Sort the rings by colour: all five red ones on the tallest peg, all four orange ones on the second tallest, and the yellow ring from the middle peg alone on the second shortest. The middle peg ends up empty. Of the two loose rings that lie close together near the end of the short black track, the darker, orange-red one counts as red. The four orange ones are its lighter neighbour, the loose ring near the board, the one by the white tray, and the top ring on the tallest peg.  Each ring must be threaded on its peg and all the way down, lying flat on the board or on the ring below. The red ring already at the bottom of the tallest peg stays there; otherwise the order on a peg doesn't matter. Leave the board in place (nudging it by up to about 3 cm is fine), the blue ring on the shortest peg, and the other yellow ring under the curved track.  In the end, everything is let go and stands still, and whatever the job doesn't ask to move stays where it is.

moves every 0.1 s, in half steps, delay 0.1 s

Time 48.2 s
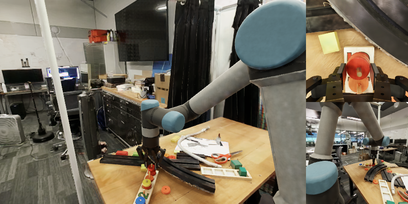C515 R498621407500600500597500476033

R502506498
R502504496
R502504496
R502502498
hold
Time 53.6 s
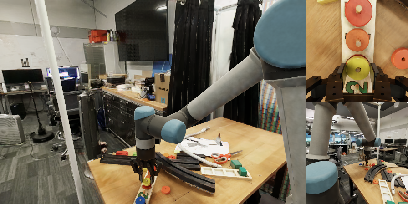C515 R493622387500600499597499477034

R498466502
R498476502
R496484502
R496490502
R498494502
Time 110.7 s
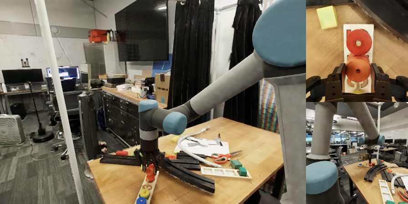C515 R496619396500600501597500477035

R502510500
R502510500
R502510500
R502508500
R502508498
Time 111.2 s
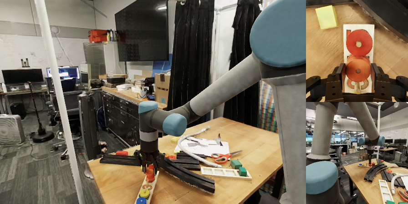C515 R496620396500600501597500477035

R502508498
R502510498
R502510498
R502510500
R502508500
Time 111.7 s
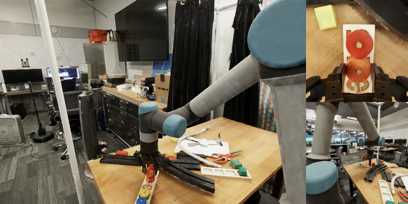C515 R496621396500600501597500477035

R502506498
R502504498
hold
hold
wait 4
R500500500500500500514
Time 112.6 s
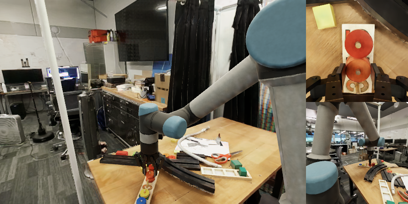C515 R496622396500600500597500478035

R500498500500500500510
R500498500500500500510
R500498500500500500510
R500486502500500500510
R498474502
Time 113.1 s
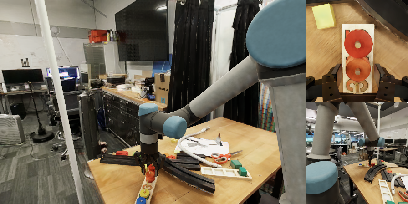C515 R497622396500600500597500478045

R498462502
R498452502
R498448504
R496446504
R496456504
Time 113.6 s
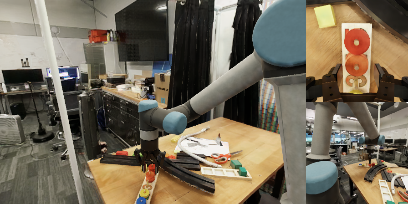C515 R497617396501600500597499478045

R496466504
R496476504
R496484504
R496490504
R498494502
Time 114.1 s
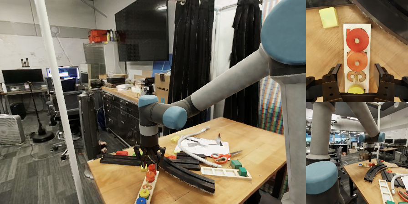C515 R497613396500600500597500478045

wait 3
R500504500
R500504500
R500504500
R500504498
R502504498
R502504498
R502504500498498500500
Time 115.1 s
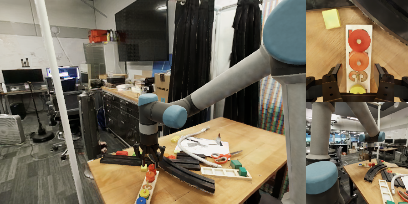C515 R496613397500600501597500478045

R503504508498494500500
R506504519498486500500
R509502533500478500500
R512500547500470500500
R514498564500462500500
R517496576500454500500
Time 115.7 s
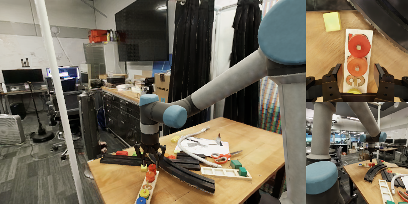C515 R498614400500600500599500488045

R522496586500448500500
R527496595500442500500
R532496604500438500500
R538496608500434500500
R542496610500432500500
